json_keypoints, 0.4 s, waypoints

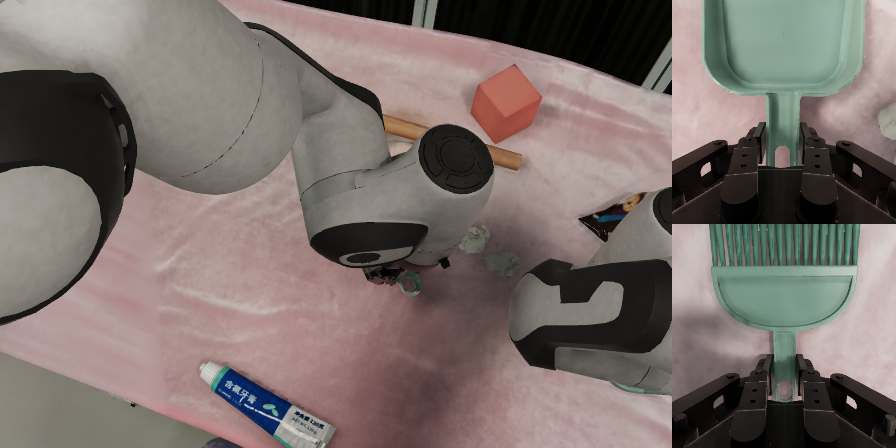R 453 -209 22, 0 -1 -100, -97 -25 0, 19. L 455 30 44, 10 9 -99, 71 -71 1, 28. Camera 87 -14 840, 44 17 -88, 36 -93 0
{"right": {"points": [452.5, -207.9, 142.3, 471.4, -204.0, 22.2, 433.7, -213.7, 22.3]}, "left": {"points": [443.2, 19.5, 163.4, 471.7, 13.0, 44.6, 437.9, 46.8, 44.2]}}

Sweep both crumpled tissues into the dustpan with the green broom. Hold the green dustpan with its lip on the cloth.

{"right": {"points": [461.5, -215.1, 211.7, 468.3, -203.6, 92.1, 448.9, -208.5, 92.2]}, "left": {"points": [445.6, 31.7, 244.0, 463.8, 32.5, 125.0, 452.7, 49.1, 125.1]}}
